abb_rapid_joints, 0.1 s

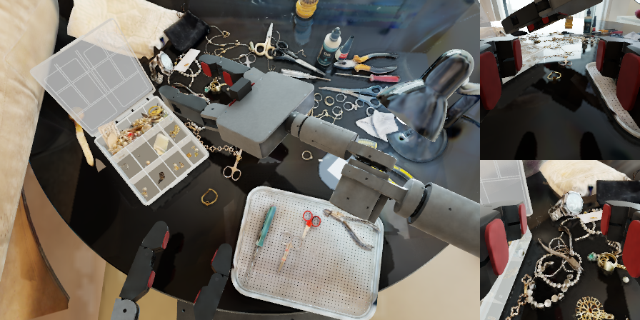R joints -36 97 13 -55 -151 -18 -145, 659 185 69, 56 72 -41, 73 -66 -17, 106. L joints -26 -63 151 -118 141 54 -109, 293 163 103, 93 -34 -17, -35 -94 -5, 106. Camera 253 93 753, 30 -3 -95, -2 -100 3
T_ROB_R: MoveAbsJ [-36.2,96.8,13.1,-54.5,-151.2,-17.9,-145.4], vmax, fine, tool0;
T_ROB_R: g_MoveTo 106.0;
T_ROB_L: MoveAbsJ [-25.9,-63.2,150.6,-117.6,140.9,53.7,-109.2], vmax, fine, tool0;
T_ROB_L: g_MoveTo 106.0;

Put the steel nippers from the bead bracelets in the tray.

T_ROB_R: MoveAbsJ [-36.2,97.1,13.0,-53.3,-151.6,-16.6,-146.7], vmax, fine, tool0;
T_ROB_R: g_MoveTo 105.6;
T_ROB_L: g_MoveTo 105.8;
